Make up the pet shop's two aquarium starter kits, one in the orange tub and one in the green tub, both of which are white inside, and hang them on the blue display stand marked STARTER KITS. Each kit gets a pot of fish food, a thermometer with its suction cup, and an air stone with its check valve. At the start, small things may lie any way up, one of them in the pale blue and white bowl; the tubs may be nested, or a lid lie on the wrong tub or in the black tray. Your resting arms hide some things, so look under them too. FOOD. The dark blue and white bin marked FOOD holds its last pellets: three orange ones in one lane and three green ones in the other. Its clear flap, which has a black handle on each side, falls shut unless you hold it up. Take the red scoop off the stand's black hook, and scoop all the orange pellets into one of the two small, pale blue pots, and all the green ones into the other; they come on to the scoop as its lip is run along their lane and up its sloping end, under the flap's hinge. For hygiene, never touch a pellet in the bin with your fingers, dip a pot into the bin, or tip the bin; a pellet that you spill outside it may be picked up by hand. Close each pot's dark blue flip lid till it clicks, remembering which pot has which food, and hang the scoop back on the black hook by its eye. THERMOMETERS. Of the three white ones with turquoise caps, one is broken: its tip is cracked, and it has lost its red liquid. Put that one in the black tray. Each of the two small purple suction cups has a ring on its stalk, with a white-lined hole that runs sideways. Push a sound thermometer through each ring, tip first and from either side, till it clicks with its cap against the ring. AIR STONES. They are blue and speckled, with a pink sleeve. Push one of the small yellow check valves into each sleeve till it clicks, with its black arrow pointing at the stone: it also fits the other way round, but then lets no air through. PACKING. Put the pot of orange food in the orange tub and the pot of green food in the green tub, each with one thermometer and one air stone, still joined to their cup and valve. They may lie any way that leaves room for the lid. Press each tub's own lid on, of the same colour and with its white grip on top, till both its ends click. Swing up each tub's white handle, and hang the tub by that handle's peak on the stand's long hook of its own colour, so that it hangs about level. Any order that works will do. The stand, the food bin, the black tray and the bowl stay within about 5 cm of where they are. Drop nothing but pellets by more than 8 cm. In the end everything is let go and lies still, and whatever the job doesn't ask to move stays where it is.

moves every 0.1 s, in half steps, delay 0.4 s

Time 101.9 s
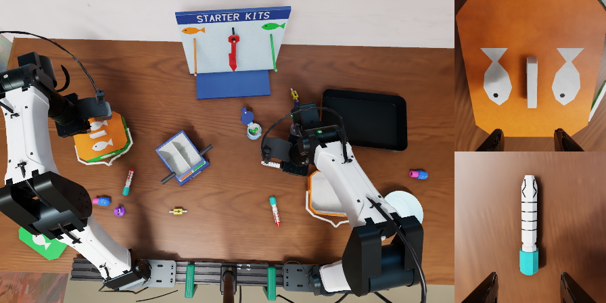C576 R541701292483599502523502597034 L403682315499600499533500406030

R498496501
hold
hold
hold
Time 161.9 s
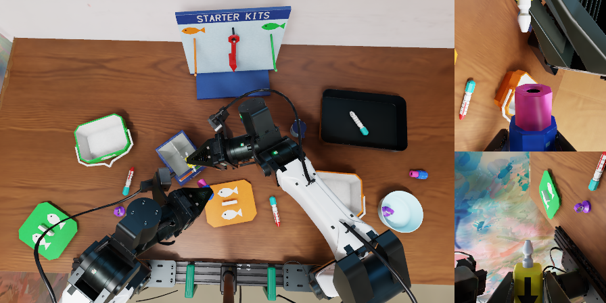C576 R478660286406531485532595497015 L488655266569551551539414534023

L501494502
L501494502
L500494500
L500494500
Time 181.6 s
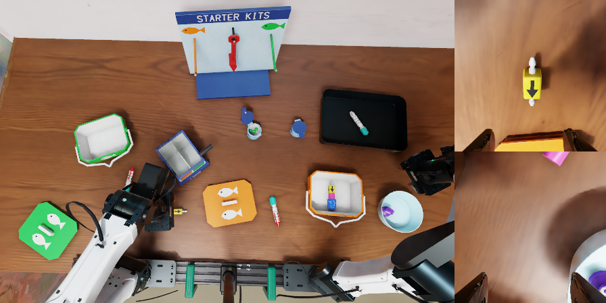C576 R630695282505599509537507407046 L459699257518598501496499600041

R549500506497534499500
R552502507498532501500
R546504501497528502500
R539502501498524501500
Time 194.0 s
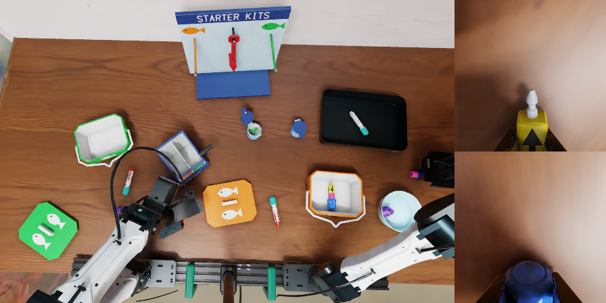C576 R652716284498600498486498401024 L461714254513599503541498409015

R450418522526484495490 L548460526494490480490
R437438524526480500490 L555466522489488479490
R421452525527476504490 L563466521485486476490
R406448524529472508490 L574464524482484471490
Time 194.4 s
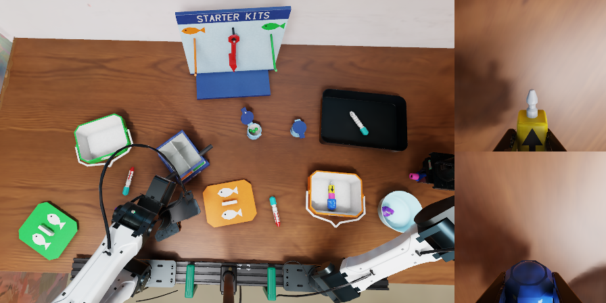C576 R649710282496600498487497401024 L462705254514599502541496409015

R430448528527478504490 L561468518487486475490
R430446528528478503490 L562468515487486475490
R422452526528476503490 L565466516485486474490
R406450524530472507490 L571464521483486473490
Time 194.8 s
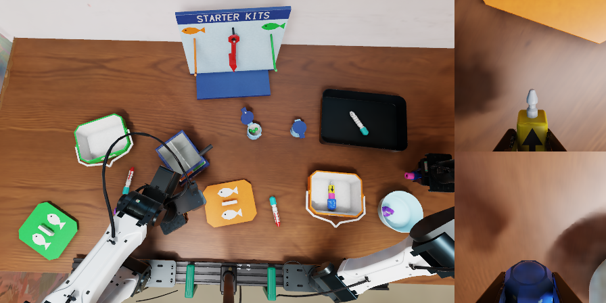C576 R639704282495600507494506400024 L469702257521598497547487412015

R426452526528476503490 L560468519487488475490
R425452524529476505490 L565466520487488475490
R417456522529476505490 L571464521485486474490
R403454522530472507490 L580460525483484470490
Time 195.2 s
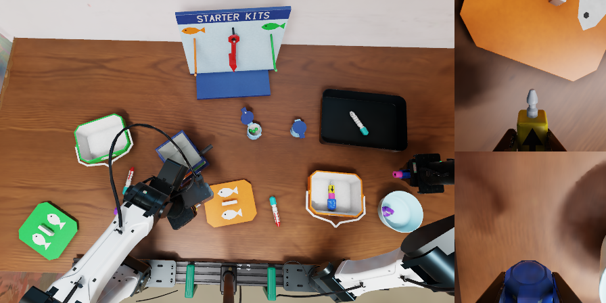C576 R630701283492599514501515401024 L475700259529595493551478417015

R422456524528478506490 L565464520485488474490
R424458522528478506490 L564464518484488475490
R418460520530476507490 L567462519484488475490
R400458519531472508490 L574460524483486470490
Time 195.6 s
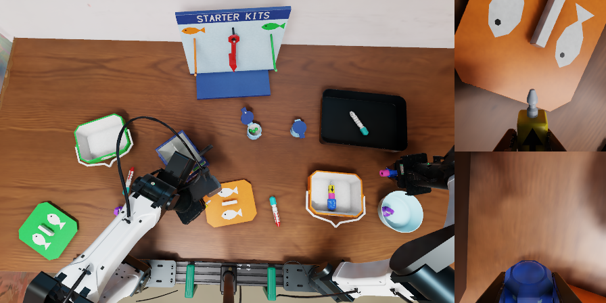C576 R618697285487596523510525404024 L482697261538592488554468422015

R422460519528476506490 L560464519487488475490
R420460520528476506490 L560464516484488475490
R414464517529476508490 L567460519483488473490
R398462515531472508490 L575458521482486471490
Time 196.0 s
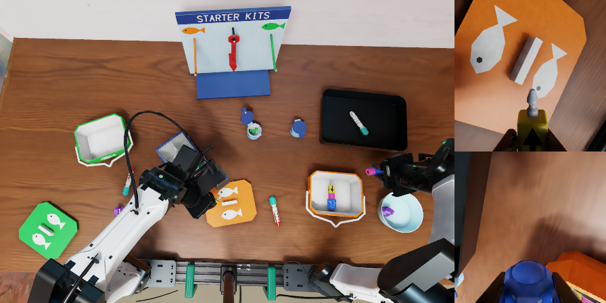C576 R607694286482593532518535408024 L490695263547587484555457429015

R422464515527478509490 L560462516483490478490
R420464513525478510490 L552464511483492480490
R413466513528478510490 L549466514484492479490
R396464512529474512490 L553466516486492478490
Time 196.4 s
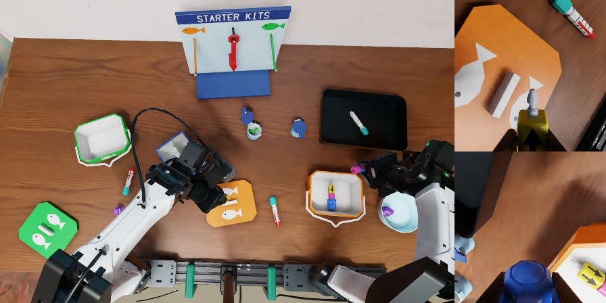C576 R595691288477589539526545414024 L498692266556581483556448435015

R418466510524482511490 L544468512488494481490
R420468509522482512490 L539470516490496485490
R413472508523480514490 L538470518493498485490
R397470506526476514490 L541470523496498486490
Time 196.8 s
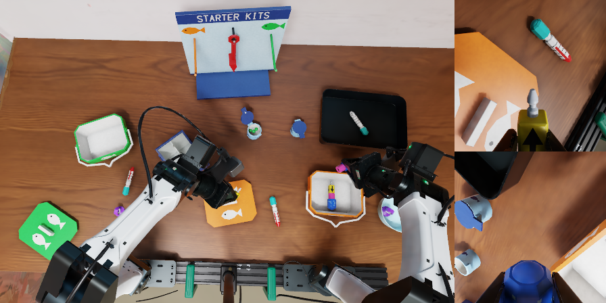C576 R582689289469583547536556425024 L505690268564574481555438443015

R420472501520482513490 L533474519497500488490
R419472500519482514490 L530476521496500491490
R414474503522480512490 L530476524498502489490
R397474502523476514490 L531476526499502491490
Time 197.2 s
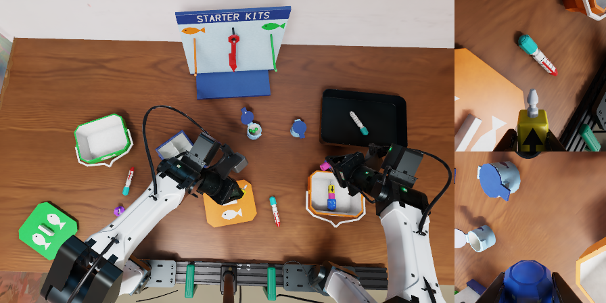C576 R572687291464577552540563434024 L508688269567571480554434448015

R421476496516482514490 L526478519499502491490
R423478495516482514490 L522480512499502491490
R416480499520480513490 L517482508499502491490
R402480496520476513490 L517480508500504493490
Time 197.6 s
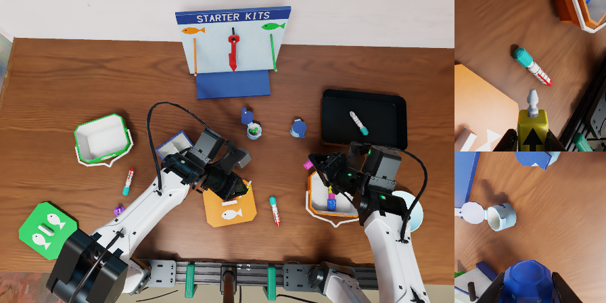C576 R559686292456570556544571446024 L511687272569570480554432450015

R407484493518478513490 L517482508500504493490
R421486491515480512490 L517482508500504493490
R438488492511484510490 L511486502500502493490
R450492489507488507490 L506492501
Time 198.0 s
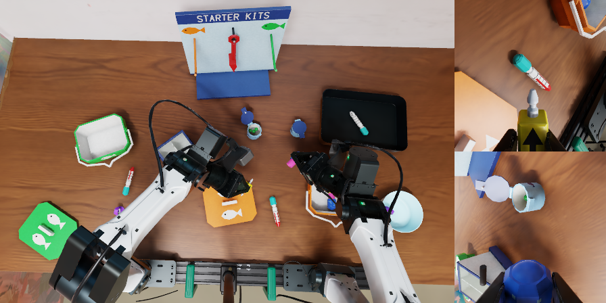C576 R545684294447561559547579461024 L513687273569569480554432450015

R458496486503490505490 L503494501
R464502485502494503490 L501496502
R475498490 L502498503
R481496489
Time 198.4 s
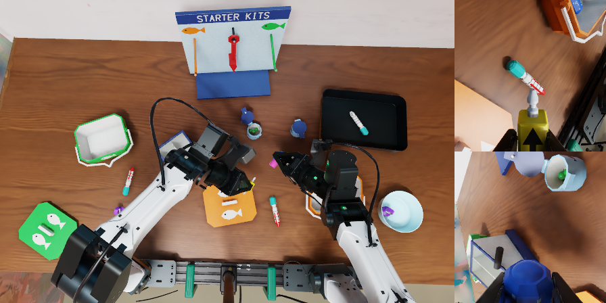C576 R534683294439553559547584473024 L514685274571567479552431450015

R484494486
R483492485
R481486486506496501490
R481484486507496503490
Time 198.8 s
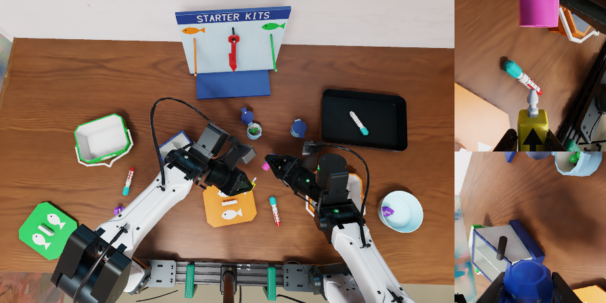C576 R529684292437552557546585475024 L515685274571567479551430450015

R485484491507498503490
R488484493
R491484497
R492484498506498501490
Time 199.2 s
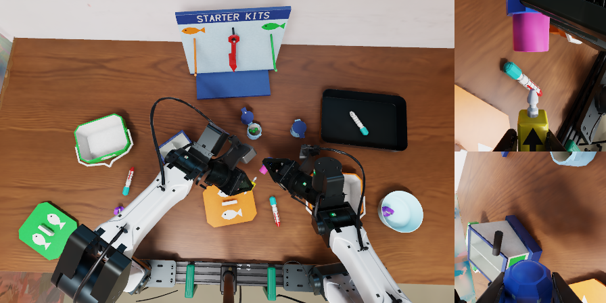C576 R527685290437553557547584474024 L515685274572567479550430450015

R492484498506496501490
R492484498506496501490
R493486497506496501490
R494490499
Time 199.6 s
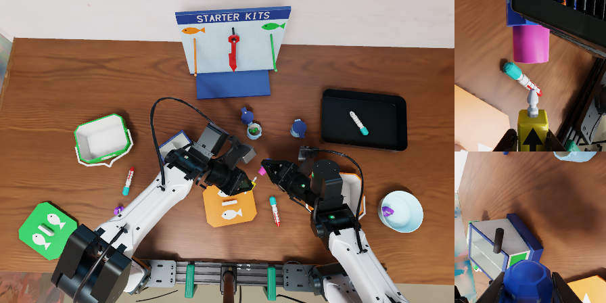C576 R527685289437552557546585474024 L515685274572567479550430449015

R497494499
hold
hold
hold
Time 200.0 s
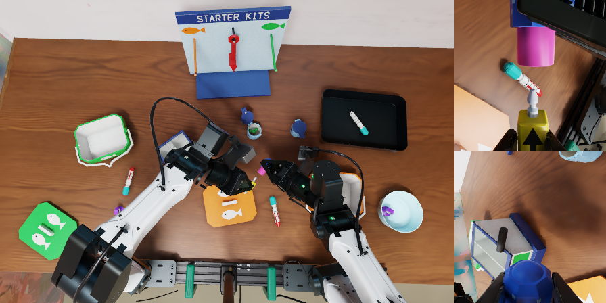C576 R526684289436551558546585475024 L515685274572567479550430450015

hold
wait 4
L502500499
L504500500502498499490
L508500502
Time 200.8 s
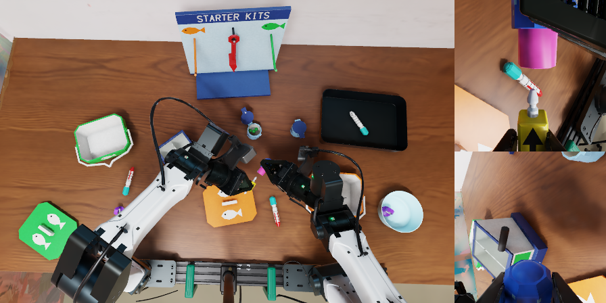C576 R526684289436551558546585476024 L515685274572567479550430450015

L507502500502496499490
L504504500
L502506499
L497508495
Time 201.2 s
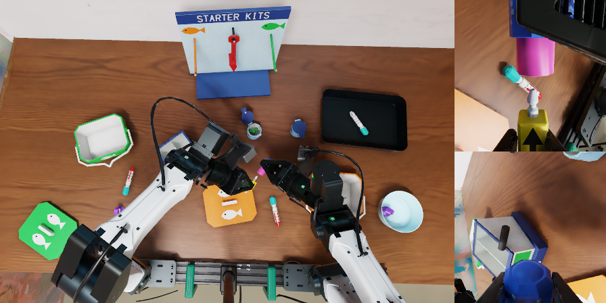C576 R526684289436551557546585477024 L515684275572566480550430449015

L497508495
L495508496
L495508496
L495508496
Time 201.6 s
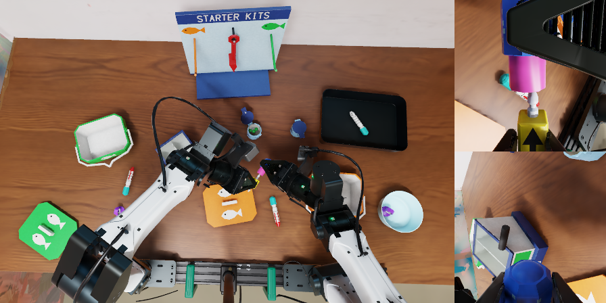C576 R526684289436551557546585477024 L517683276574565482549430449015

L497508495
L497506495
L497506495
L497506495
L497506495
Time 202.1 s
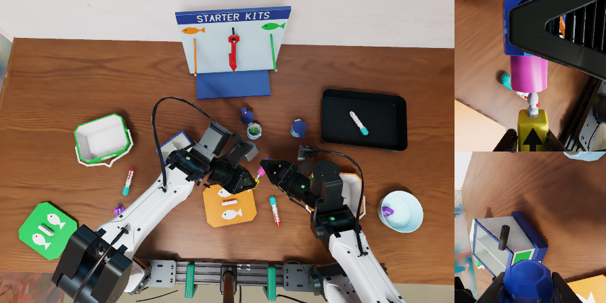C576 R526684289436551557546585477024 L517684276573565482550430449015

L498504497
hold
hold
hold
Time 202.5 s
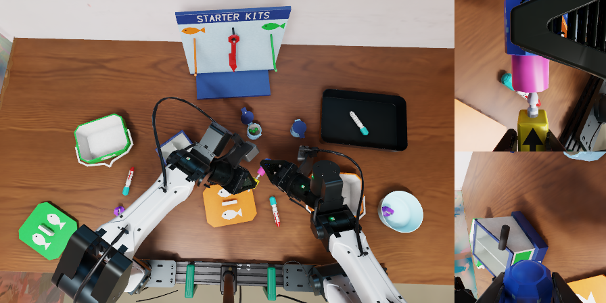C576 R526684289436551557546585477024 L517684275573566482550430449015

L500502500
L503502501
L504502502
L505500504
L506500510
L509498513
L515496519
L518488524
L518484524
L518482524
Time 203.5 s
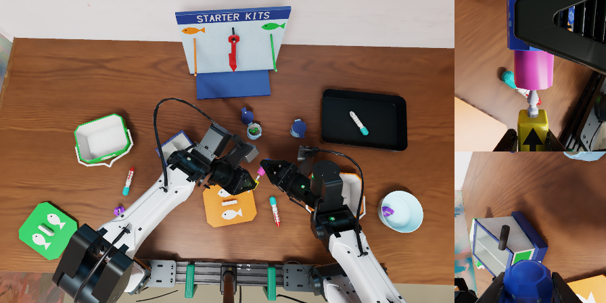C576 R526684289436551557546585477024 L517685275573566481551430450015

L518480529505500497490
L518478529507500496490
R496498498 L519476530507500496490
L519476530507500496490
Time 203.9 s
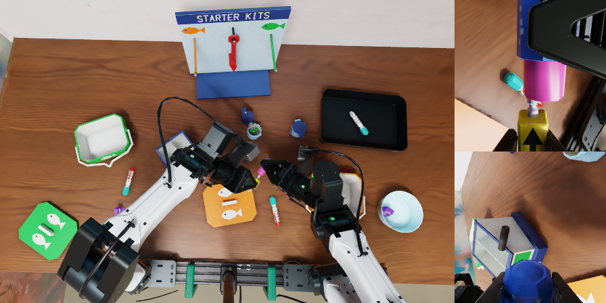C576 R526684289436551558547585477024 L518686276572567480552430451015

L517478527507500496490
R500504500 L513480520505500497490
R500504500 L511482517
R500504500 L510480515504500495490
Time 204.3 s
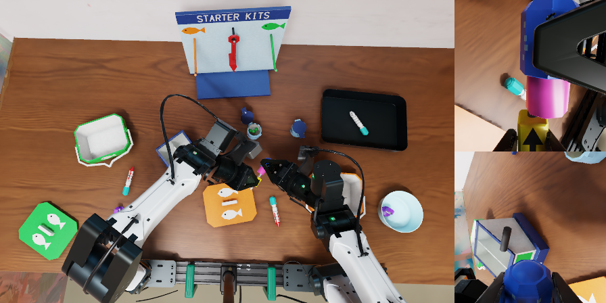C576 R526683289436550558546586477024 L519686277572567480552430451015

R500504500 L508482516504500495490
L508482516
R500504500 L509482513
R500504500 L508484512504500495490
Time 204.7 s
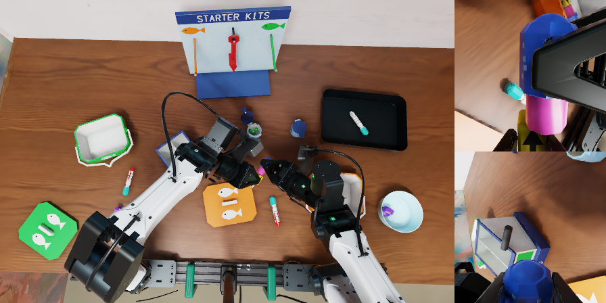C576 R526683289435550558546586477024 L520686279572567480552430450015

R501506497 L506484510
R498508494 L504488507
R498508494 L503488505
R498508494 L505490504
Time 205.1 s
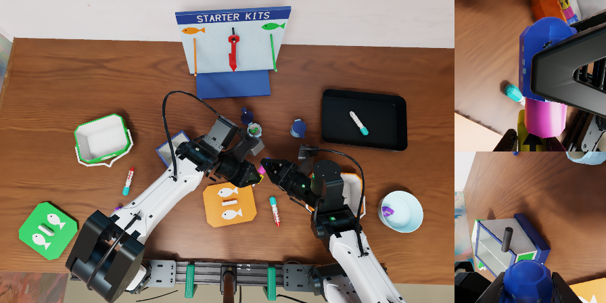C576 R526682290436550558546586478024 L520685279572567480552430450015

R498508494 L505490504
R498508494 L504490502
R500506496 L500494496
R502504499 L494496490
R501502502 L489500483
R501500502 L486502478
R501502502 L480506472
R501500502 L478506469
R502498503 L474508467
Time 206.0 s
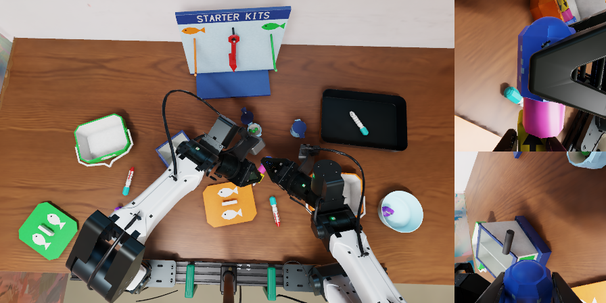C576 R526682290436550559546586478024 L521685280572567481551430450015

R504498507 L473510465
R508498509 L473510465
R509498511 L475510468
R509498511502504496490 L477512472
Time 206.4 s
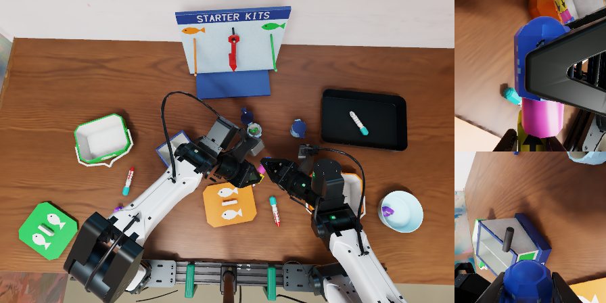C576 R526682290435550558546586477024 L521685279573566482550430449015

R509498511502504496490 L478512474
R508500509502504496490 L478514474
R508498509502506496490 L482512479
R507498507502504496490 L487510487
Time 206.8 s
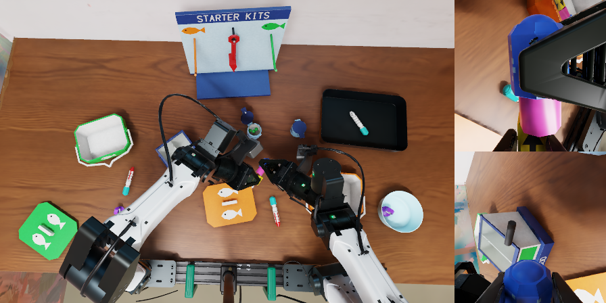C576 R525682289433550555545586477024 L520685278574565483549430448015

R506498506 L490510495
R500492504 L492514495
R497490502 L493514497497498507490
R496490500 L496512498
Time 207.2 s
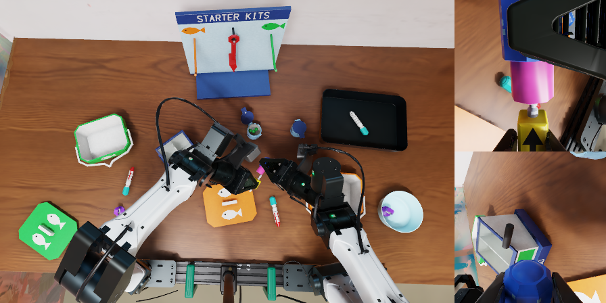C576 R526683290435551556547585476024 L518685275574565481549430448015

R496492500 L498508501
R496492500 L498508501
R497494499 L499508503
R497494499 L498508501
